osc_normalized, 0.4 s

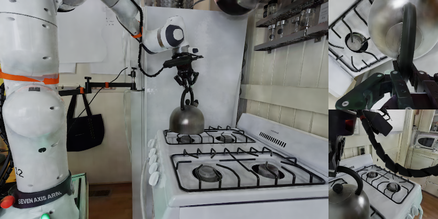R 598 242 251, 31 5 -95, -56 82 -14, 18. Camera 127 -488 293, 41 90 -17, 91 -41 2

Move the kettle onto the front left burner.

[0.000, 0.002, 0.001, 0.007, 0.006, -0.002, 1.00]
